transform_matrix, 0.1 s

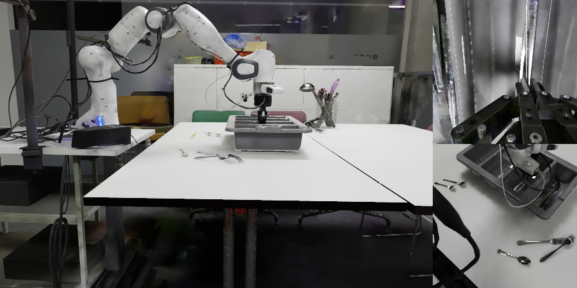R 715 -67 57, -2 0 -100, -1 100 0, 6. Camera 607 -1456 266, -6 98 -18, 100 6 0
matrix: -1.000 -0.006 -0.020 0.715 -0.006 1.000 0.005 -0.067 0.020 0.005 -1.000 0.057; gripper: 0.006

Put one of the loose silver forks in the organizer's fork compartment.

matrix: -1.000 -0.005 -0.002 0.726 -0.005 1.000 0.001 -0.068 0.002 0.002 -1.000 0.047; gripper: 0.000
